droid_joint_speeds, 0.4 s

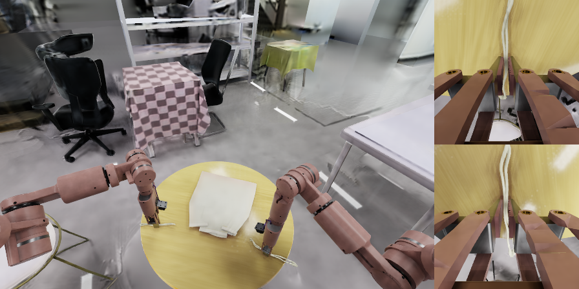R joints -62 95 74 -82 11 105 -24, 397 -173 19, 1 -1 -100, 84 -54 1, 7. L joints -129 -89 140 -67 -35 86 28, 499 232 19, -1 0 -100, -100 -7 1, 6. Torso joints 108. Base. Camera 56 0 740, 79 0 -61, 0 -100 0

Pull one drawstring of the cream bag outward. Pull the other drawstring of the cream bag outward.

[-0.04, -0.05, 0.01, -0.09, 0.03, 0.04, -0.01, 1.00, 0.01, 0.04, -0.02, -0.03, -0.01, 0.00, 0.03, 1.00, 0.000, 0.000, 0.000, 0.000]
